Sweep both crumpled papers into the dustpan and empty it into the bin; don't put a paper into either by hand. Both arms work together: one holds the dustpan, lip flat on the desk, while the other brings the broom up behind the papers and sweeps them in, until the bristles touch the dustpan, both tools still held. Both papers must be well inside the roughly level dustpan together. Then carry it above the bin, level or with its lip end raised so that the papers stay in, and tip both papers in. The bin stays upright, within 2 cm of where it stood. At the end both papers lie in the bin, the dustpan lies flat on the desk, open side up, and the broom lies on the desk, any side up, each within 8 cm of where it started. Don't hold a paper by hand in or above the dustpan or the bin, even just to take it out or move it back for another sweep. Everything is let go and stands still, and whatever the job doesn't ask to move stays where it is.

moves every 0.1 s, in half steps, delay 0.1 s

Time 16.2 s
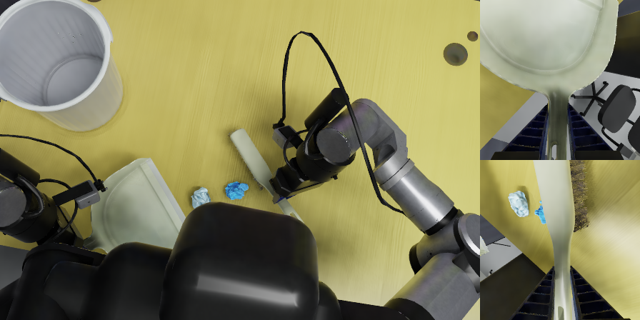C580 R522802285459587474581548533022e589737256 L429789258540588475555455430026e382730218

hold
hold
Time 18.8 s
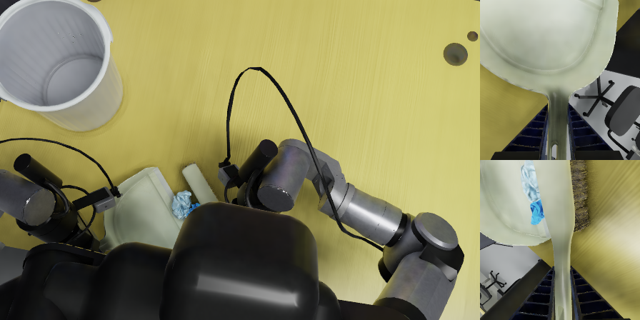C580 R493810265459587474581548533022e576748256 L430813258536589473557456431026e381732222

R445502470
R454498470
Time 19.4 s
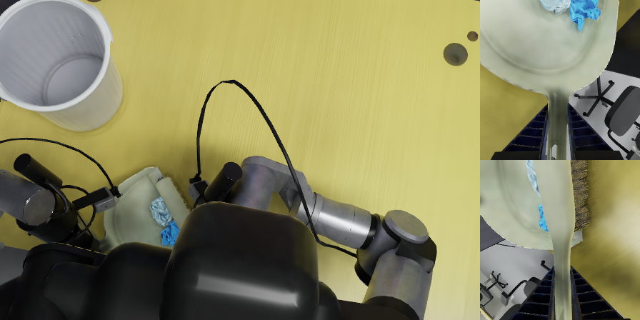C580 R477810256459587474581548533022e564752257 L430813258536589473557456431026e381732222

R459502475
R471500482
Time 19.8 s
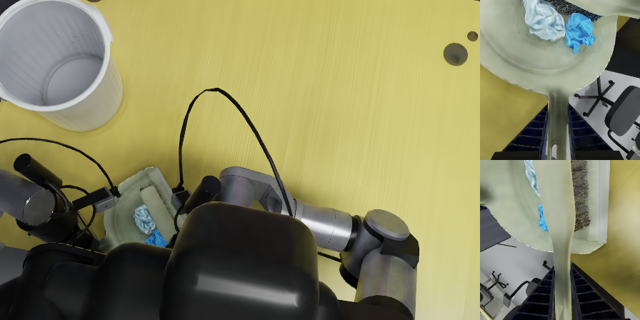C580 R473809253459587473581548533022e562752258 L430812258536589473557456431026e381732222

R523454517e523472529 L506468501502500493490
R533436525 L508454500504502491490
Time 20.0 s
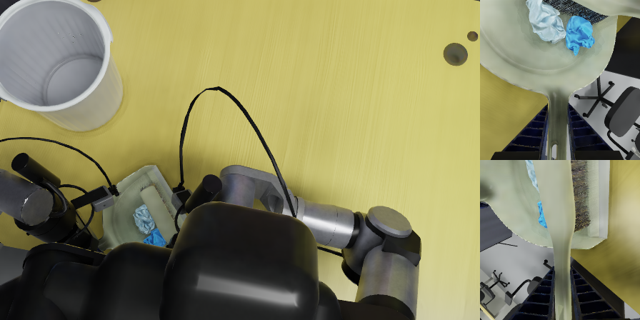C580 R476804254459587473581548533022e564750260 L430809258539589474557455431026e380730221

R536424528 L507448502506502492490
R538422530 L507446502506502492490
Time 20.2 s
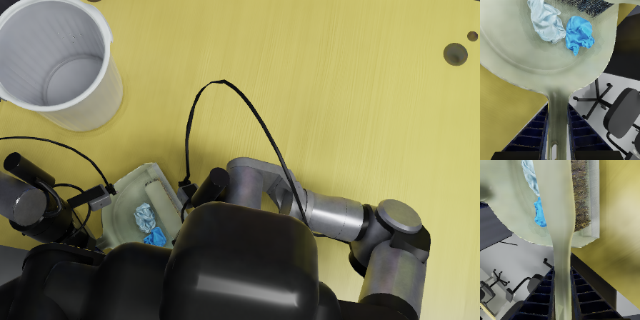C580 R480796257459587473581548533022e567746263 L431804259541588476555455430026e380728220

R538420530 L508444500506502490490
R538420530 L508444500506502490490
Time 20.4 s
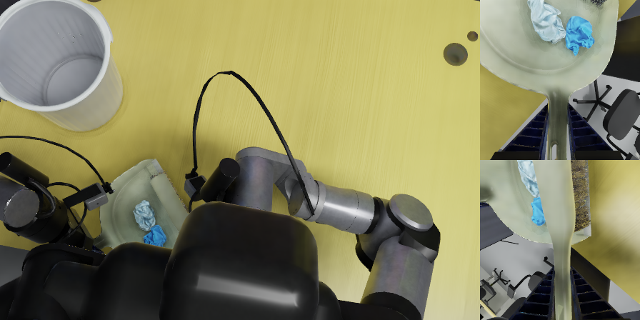C580 R483790259459587473581548533022e569744264 L431800259543587478554455429026e379726218

R536424530e533442535 L506448501506502492490e491468488
R536428530e535436535 L506450501506502492490e491470490
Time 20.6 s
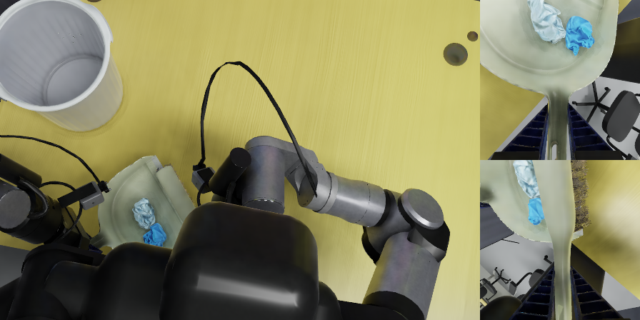C580 R487782261459587472581549532022e573739267 L432795260546586479553455428026e379723217

R526446525 L506462499504502493490
R516464515 L506474499
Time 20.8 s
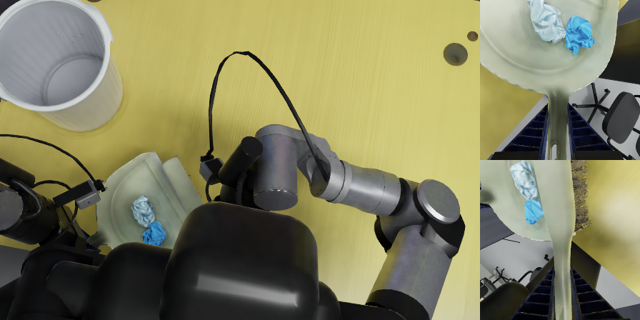C580 R490776264459587473581548533022e575734270 L432791260548586481552455427026e378721216

R508484506 L506486499
R503494503e506484507 L503494497
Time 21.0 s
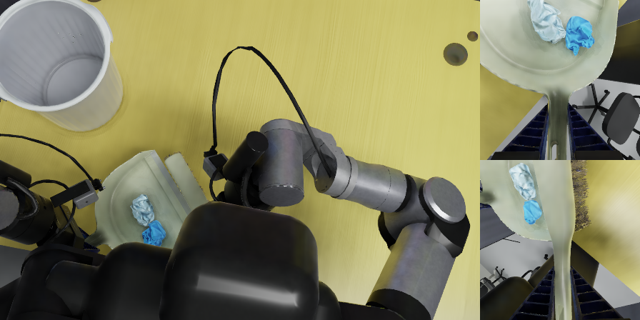C580 R491774265459587474581548533022e576732270 L432789260548586481552455427026e378721215

Re504486507 L503496495
L503496497
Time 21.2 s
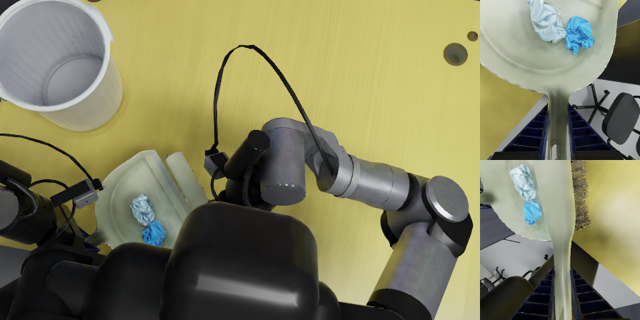C580 R491774265459587474581548533022e577731271 L432789260548586481552455427026e378721215

L503496497
L503498495
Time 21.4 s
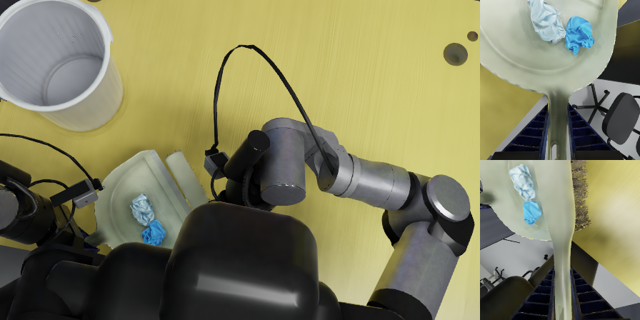C580 R491774265459587474581548533022e577731271 L432789260548585481551455427026e378720215

L503498497
hold
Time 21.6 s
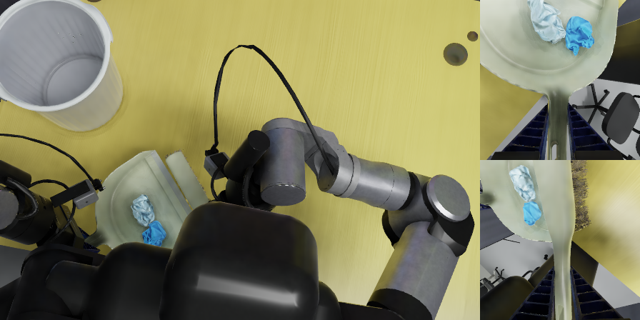C580 R491774265459587474581548533022e577731271 L432789260548585481551455427026e378720215

hold
hold
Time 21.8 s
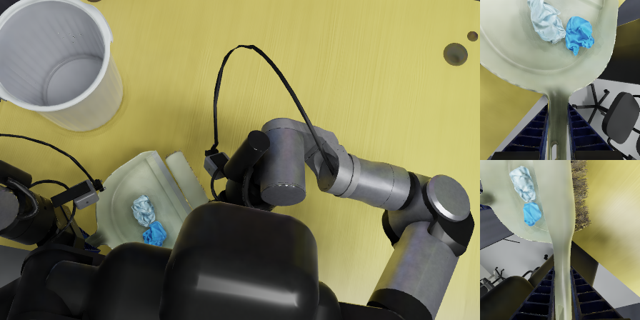C580 R491774265459587474581548533022e577731271 L433789260548585481551455427026e378720215

hold
R506506509498504500490e509502494
R526524531495516505490e540510468
R561550557493530512490e576518432
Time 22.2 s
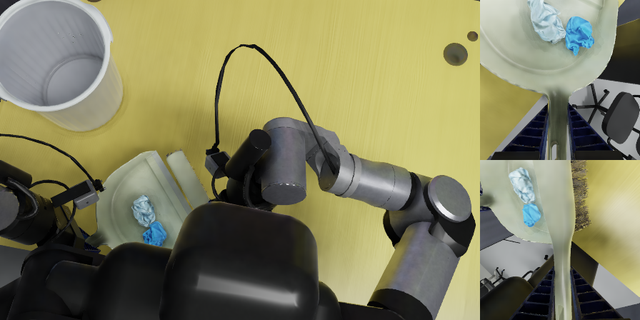C580 R493776267456586474581550529022e581732267 L433789260548585481551455427026e378720215

R606578573493542512490e601516400
R648598569495548505490e605502380
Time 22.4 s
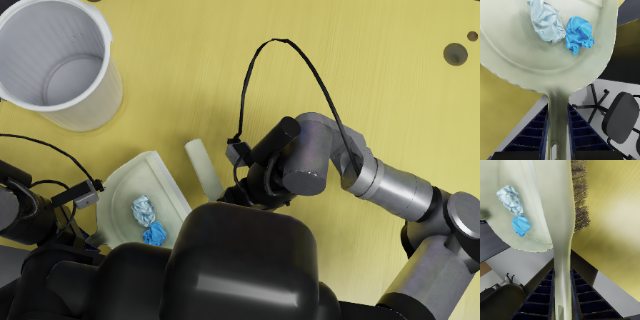C580 R503783275448583479582555517022e590733258 L433789260548585481551455427026e378720215

R681606551499548496490e595486374
R691600524502540489490e577472383
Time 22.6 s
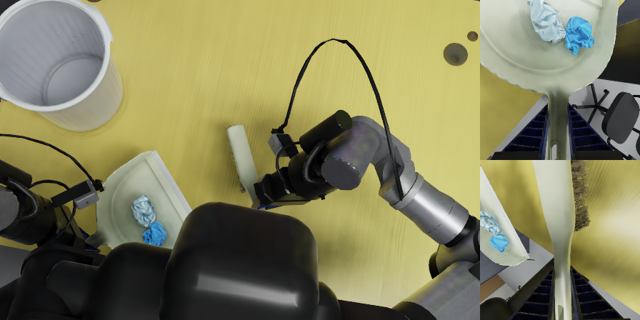C580 R526797282447584490584554501022e602731243 L433789260548585481551455427026e378720215

R669580503503530487490e554468407
R612548494502518489490e532476443
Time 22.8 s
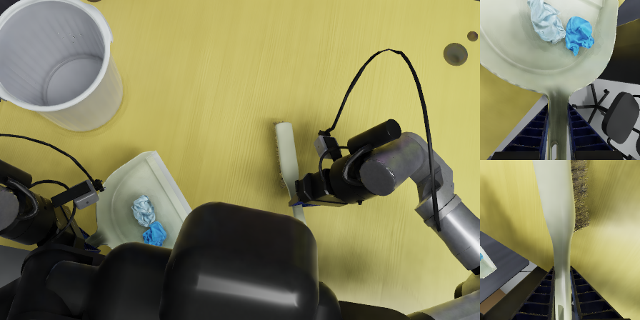C580 R539803282449586495586550495022e606729236 L433789260548585481551455427026e378720215

R547518497501506496490e511490479
R509502502
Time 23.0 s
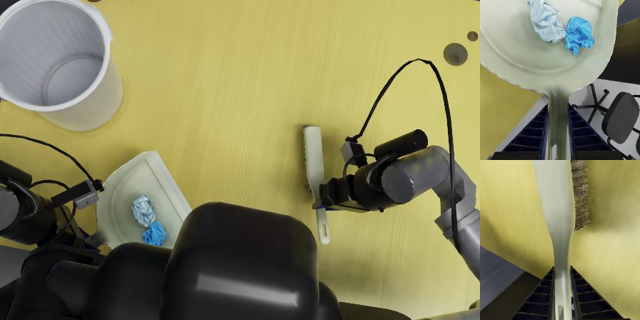C580 R545805281451587497587549493022e608727233 L433789260548585481551455427026e378720215

hold
hold
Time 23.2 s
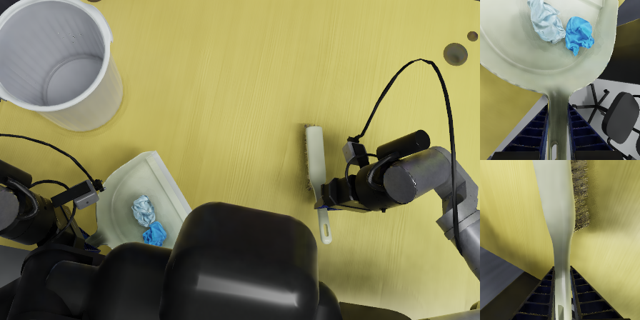C580 R545805281451587497587549493022e608727232 L433789260548585481551455427026e378720215

hold
L507492511500496500490
L514482523500490500490
L530462548502480500490
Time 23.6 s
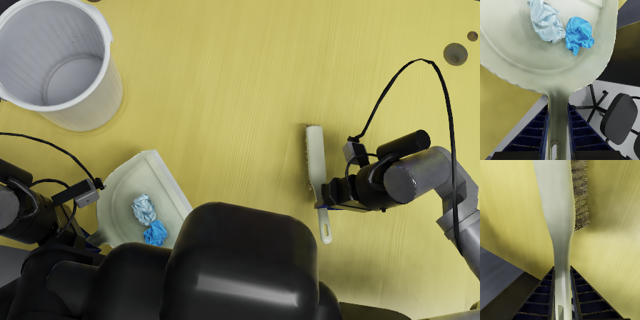C580 R545805282451587497587549493022e608727232 L434787261549585482554454429026e377721217

L541448566502474500490
L547440577504472499490
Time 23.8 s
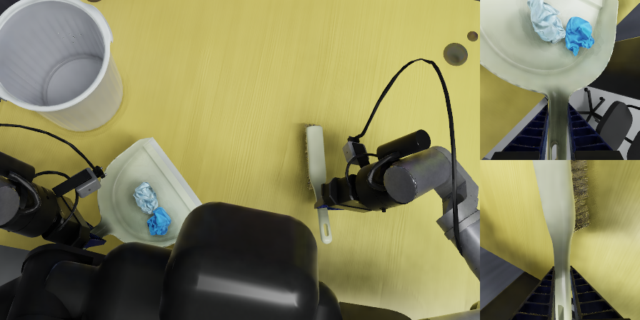C580 R545805281451587497587549493022e608727232 L438782268551585487561454436026e376721222

L548436581502468500490
L550436581502468501490
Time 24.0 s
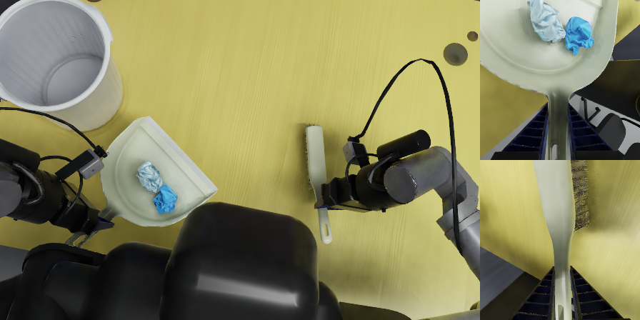C580 R545805281451587497587549493022e608727232 L444774278552585494570454446026e374720231

L550436581504470501490
L552436578504470499490
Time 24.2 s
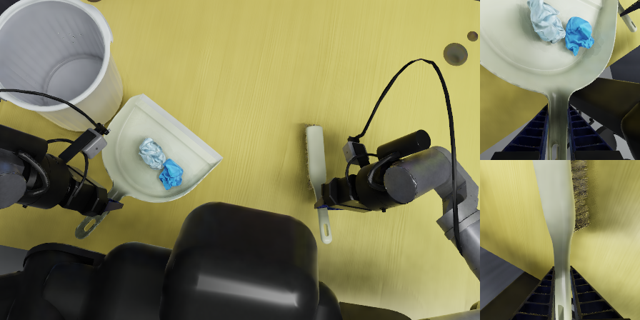C580 R545805281451587497587549493022e608727232 L448769284552585499575454453026e373718237

L550436579502470500490
L550436579502470500490
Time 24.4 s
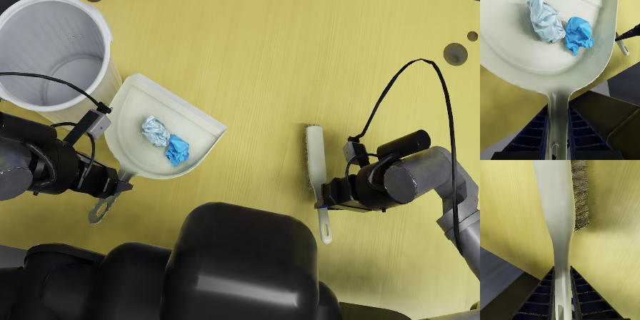C580 R545805281451587497587549493022e608727232 L454762291552585505580454461026e372714247

L549436583502468500490
L544438580502468500490
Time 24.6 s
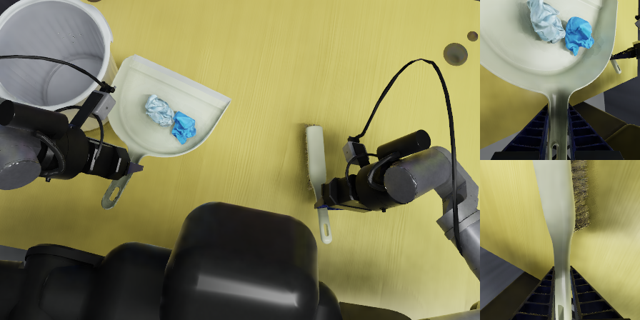C580 R545805281451587497587549493022e608727232 L459756299551585511584454471026e373706256

L537440577502466501490
L517454562502464501490
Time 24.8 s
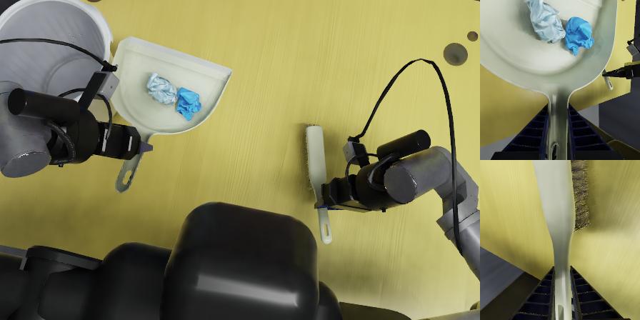C580 R545805281451587497587549493022e608727232 L463750306549586517587454482026e374697262

L499466548502464500490
L486476536502464500490
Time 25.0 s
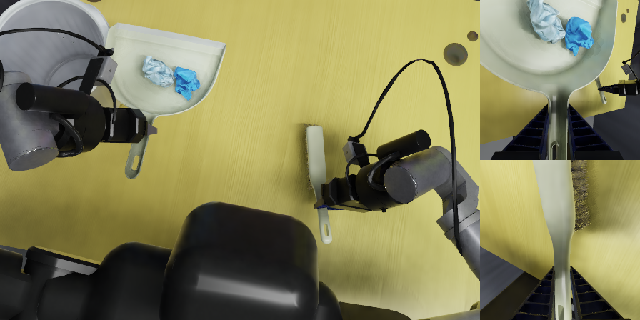C580 R545805281451587497587549493022e608727232 L463747311546586524589454494026e375691264

L481478531504464499490
L479482524502464500490
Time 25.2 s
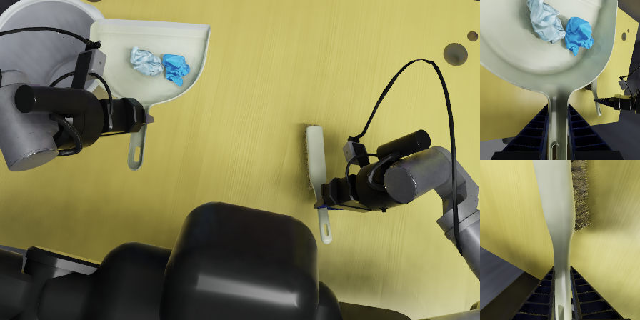C580 R545805281451587497587549493022e608727232 L461745314542585531589454506026e375690263

L479482524500464500490
L477482526502464501490
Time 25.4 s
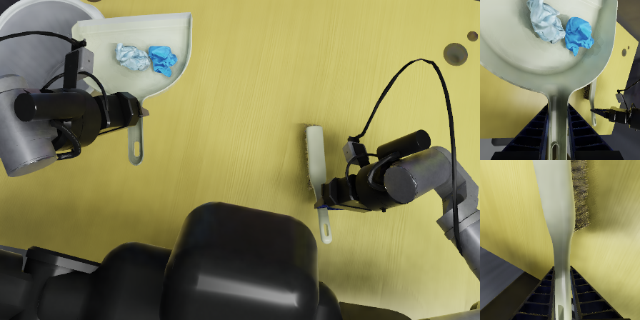C580 R545805281451587497587549493022e608727232 L458742317536585537586454522026e375688263

L477482526502464501490
L477484524502466501490
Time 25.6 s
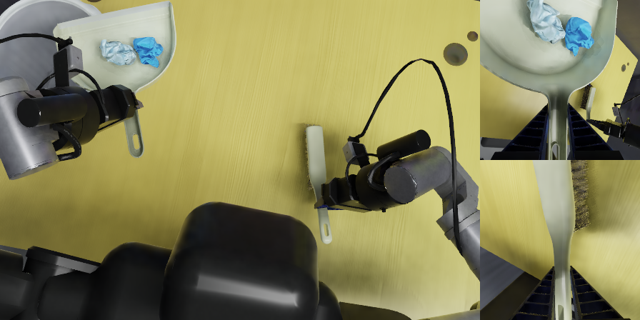C580 R545805281451587497587549493022e608727232 L457741319532586541584454530026e375686263

L477482524502464501490
L479482524502464500490
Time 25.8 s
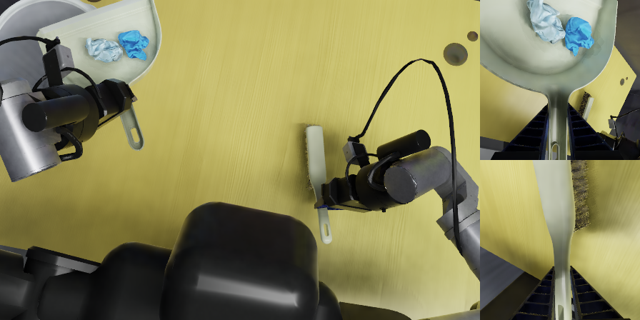C580 R545805281451587497587549493022e608727232 L454740321526586545579455542026e376683263

L477482526502466500490
L477482526500464500490
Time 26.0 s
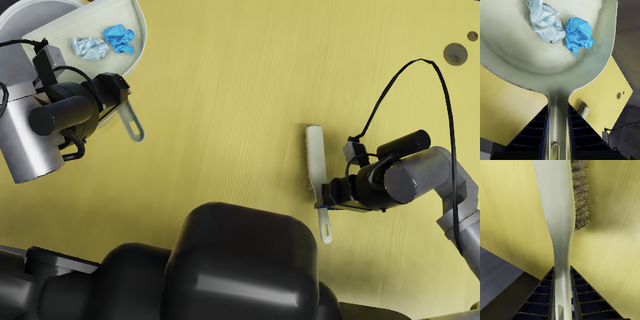C580 R545805281451587497587549493022e608727232 L452738323520586548573455551026e378677263

L476480528502462501490
L476478528502462501490
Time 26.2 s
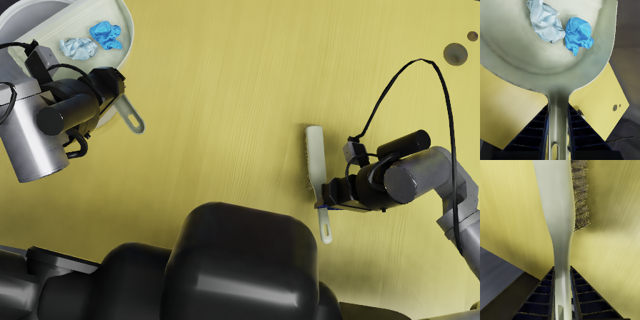C580 R545805281451587497587549493022e608727232 L449737325513586550565455561026e381670262

L476480528502464500490
L474476529502464500490
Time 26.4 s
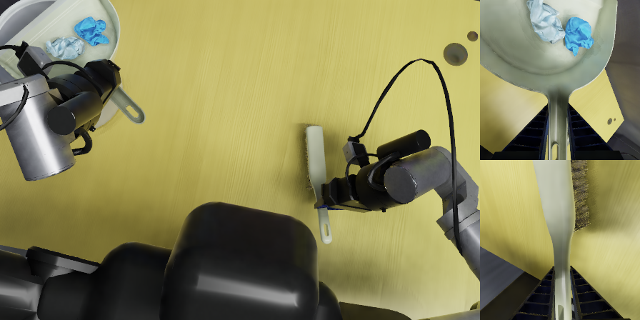C580 R545805281451587497587549493022e608727232 L447735328506586551557455569026e384664262

L476472528500462500490
L478462528502464500490
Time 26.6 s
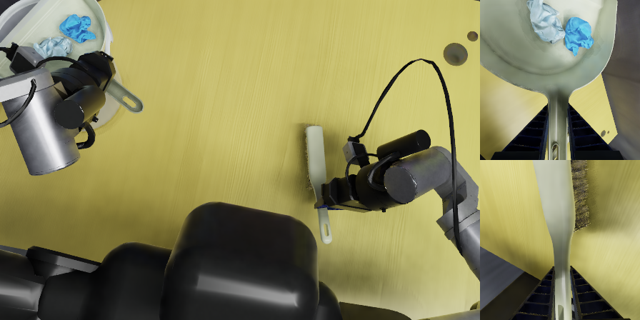C580 R545805281451587497587549493022e608727232 L444733330499586551547455576026e388658262

L478458528502466500490
L483466523502474500490
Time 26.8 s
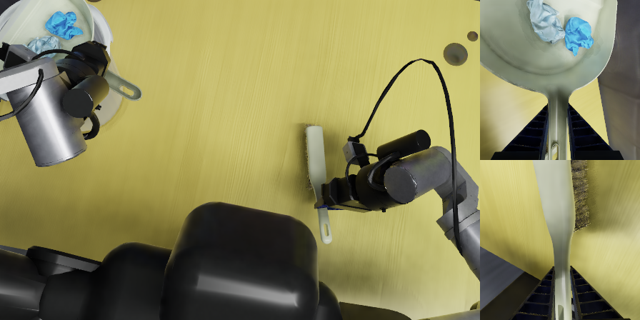C580 R545805281451587497587549493022e608727232 L442729332492586551537455582026e392653262

L490474519502482500490
L494486510502492500490
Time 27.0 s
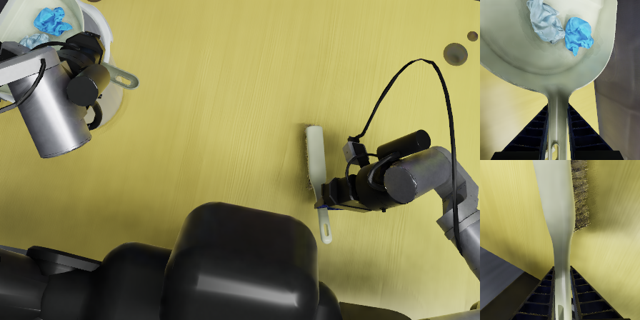C580 R545805281451587497587549493022e608727232 L441727333489586550531455584026e394651262

L498492509
L499496506
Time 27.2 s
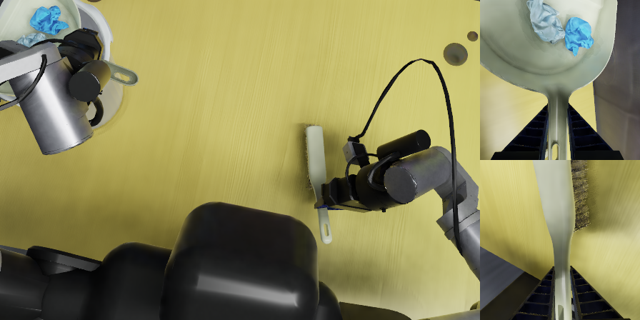C580 R545805281451587497587549493022e608727232 L441726334489586550531455584026e394651262

L499496504
L499496504
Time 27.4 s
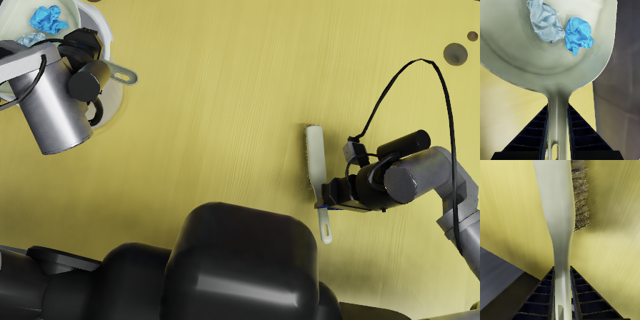C580 R545805281451587497587549493022e608727232 L441726334489585551531454584026e394651262

L499496504
L501496504
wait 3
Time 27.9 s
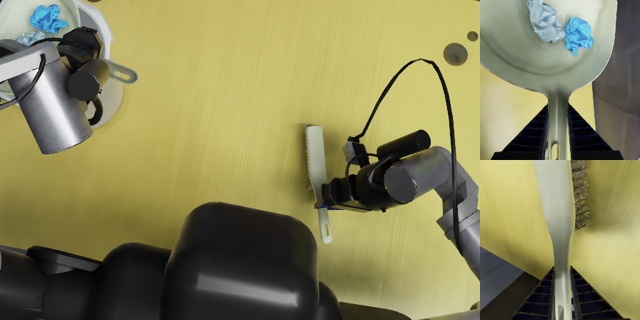C580 R545805281451587497587549493022e608727232 L441726334489585551531454584026e394651262

hold
L501500504499498496490
L503500505498496490490
L506500509493492479490
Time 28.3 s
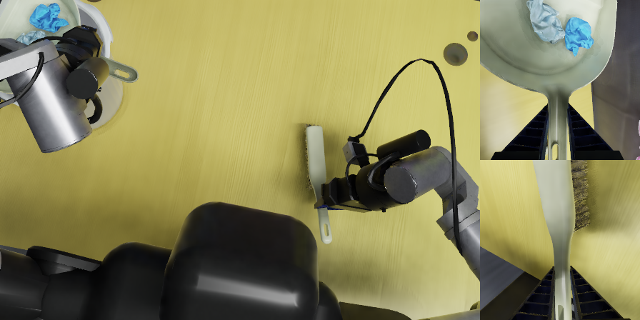C580 R545805281451587497587549493022e608727232 L441725335491586550528454584026e393652262

L509500512491490471490
L509500519492488467490
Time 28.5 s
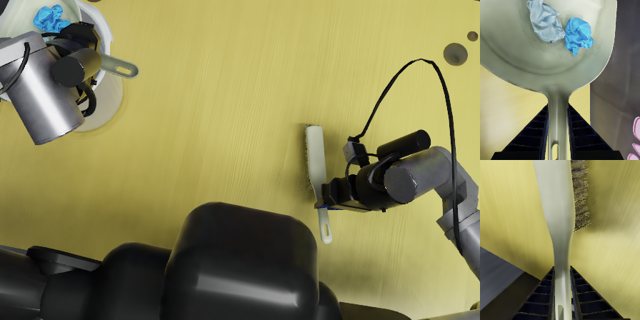C580 R545805281451587497587549493022e608727232 L442725336498588547521454586026e391655262

L509500519492488465490
L509498519492488465490
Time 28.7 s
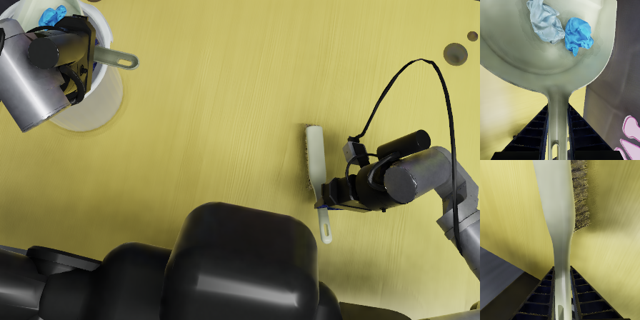C580 R545805281451587497587549493022e608727232 L444725338507589545511455588026e387659262

L508496517492488465490
L501486514492490465490
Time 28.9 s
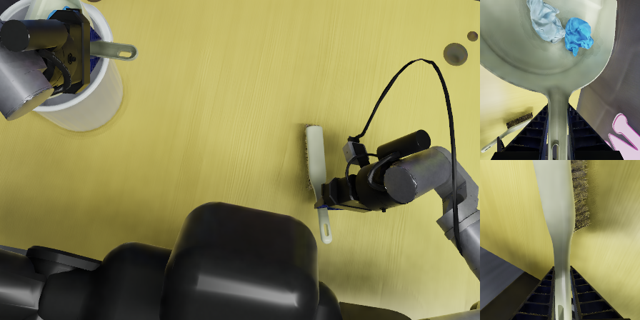C580 R545805281451587497587549493022e608727232 L445725339517589543502456590026e384664263

L497474511492494465490
L492460508493496463490
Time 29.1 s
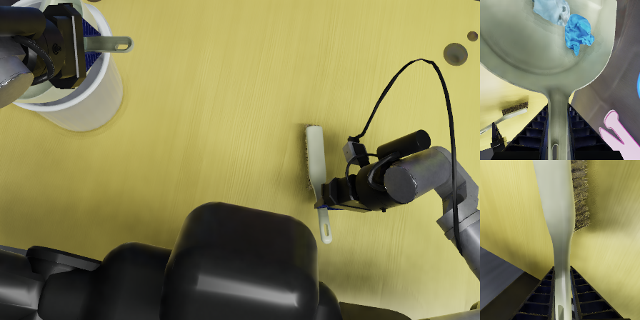C580 R545805281451587497587549493022e608727232 L444723340527588540495460591026e381670263

L489450507495498462490
L485450506495500462490
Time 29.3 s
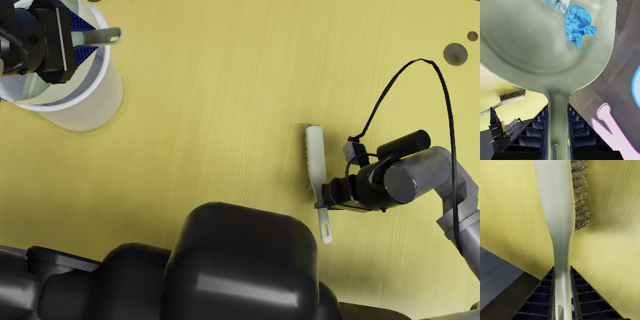C580 R545805281451587497587549493022e608727232 L443718341538584538489463592026e378677262

L482452504497500462490
L472460505495498462490
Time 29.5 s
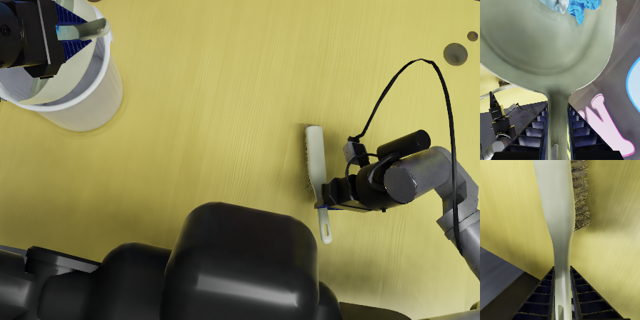C580 R545805281451587497587549493022e608727232 L441713341549579537484466593026e376684262

L468462506495500462490
L465466506495500462490
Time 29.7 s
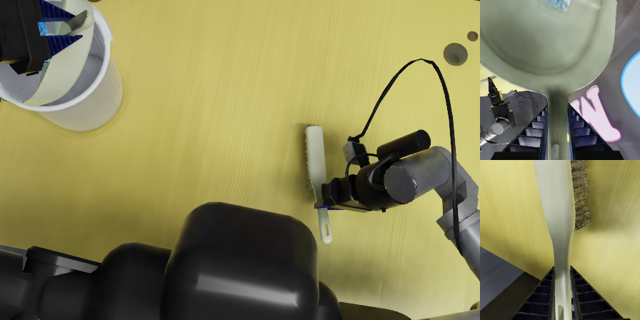C580 R545805281451587497587549493022e608727232 L437709341562570535479472594026e375691262

L463468507495500464490
L472476505496498474490
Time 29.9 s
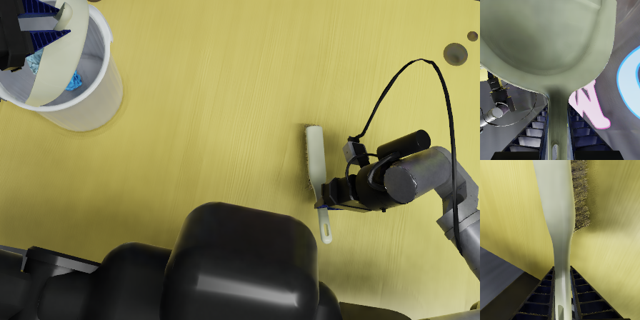C580 R545805281451587497587549493022e608727232 L434706342569565534477475594026e374693262

L482484504498498482490
L494492499500500490490
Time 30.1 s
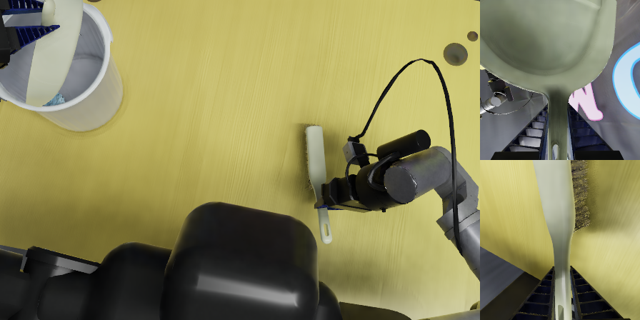C580 R545805281451587497587549493022e608727232 L433705342572560534475477594026e374696262

hold
hold
